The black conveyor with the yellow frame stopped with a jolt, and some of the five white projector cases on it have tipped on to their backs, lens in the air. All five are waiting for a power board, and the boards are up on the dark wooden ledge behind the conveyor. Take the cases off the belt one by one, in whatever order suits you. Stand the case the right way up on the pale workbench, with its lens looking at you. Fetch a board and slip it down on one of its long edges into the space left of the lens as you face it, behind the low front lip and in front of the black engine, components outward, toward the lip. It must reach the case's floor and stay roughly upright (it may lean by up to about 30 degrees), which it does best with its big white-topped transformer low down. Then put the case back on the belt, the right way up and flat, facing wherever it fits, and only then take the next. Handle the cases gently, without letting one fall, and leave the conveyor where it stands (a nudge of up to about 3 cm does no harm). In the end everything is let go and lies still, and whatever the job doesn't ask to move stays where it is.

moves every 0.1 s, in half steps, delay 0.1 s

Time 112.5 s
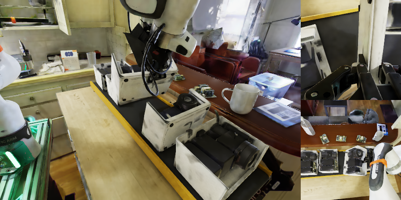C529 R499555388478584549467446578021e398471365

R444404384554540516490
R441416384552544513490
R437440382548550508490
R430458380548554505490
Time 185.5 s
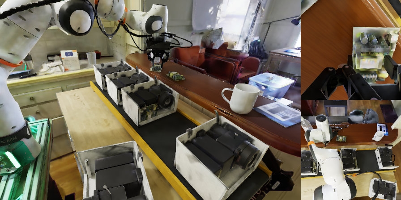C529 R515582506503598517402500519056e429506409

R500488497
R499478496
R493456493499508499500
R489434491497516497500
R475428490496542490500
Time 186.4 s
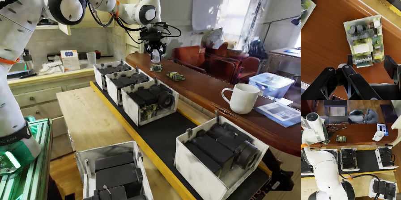C529 R512570508516598513412509548056e421498409

R449478503506594471483
R457490509512594468485
R462498515515592465500
R472508520520592466500
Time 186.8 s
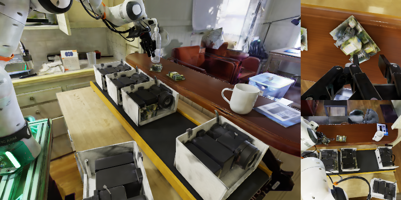C529 R504566511536593503445518582039e411493412

R478514523526590466500
R493524525530588468500
R504532529534586469500
R522546521530570476500
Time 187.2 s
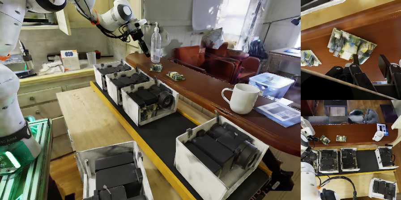C529 R500568515550586494489513599039e404493417

R534554517522556480500
R542548514515534487500
R543542512509520492500
R533524510506510495500
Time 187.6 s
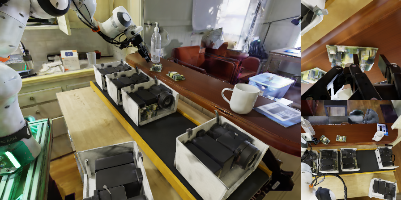C529 R502576516555583489516503599039e403498422

R523510511504506496500
R514500512
R511498512
R509498510
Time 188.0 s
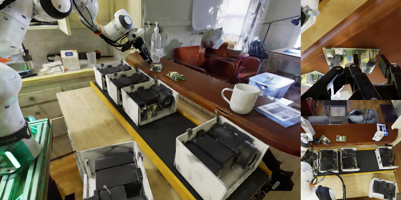C529 R504578516556582489518501598039e404500424

R508500509
R507502507
R507504505
R506502503
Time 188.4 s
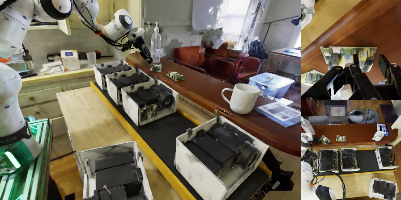C529 R505578517556582489519500598039e404501424

R501502501
hold
hold
R497498497
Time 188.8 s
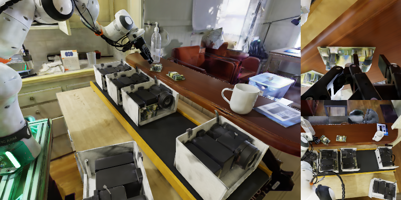C529 R506578518557582489519500598039e405502425

R497500497
R496500496
R496500496
R496500496
R496500496
R497500497
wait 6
R503506500
R508514500
R513522499
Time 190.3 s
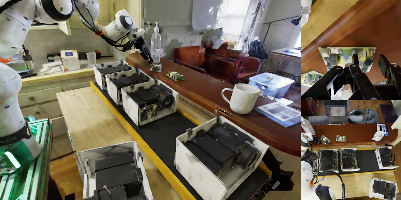C529 R506578517556582489520500598039e405502425

R518528500
R515530502
R514526506
R509520510
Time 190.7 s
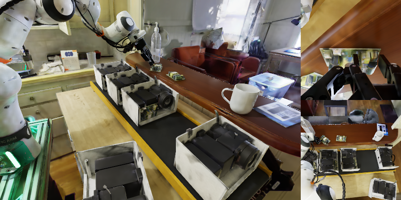C529 R507581516556582488521501598039e406502425

R509514513
R508510515
R508510515
R508510515
R508510515
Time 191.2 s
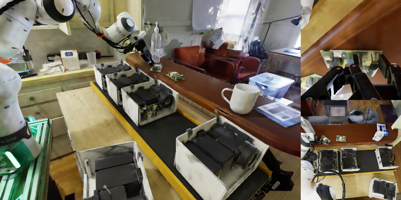C529 R507582515556582487521501598039e406503425

R508508512
R508506509
R505502506
R504498504
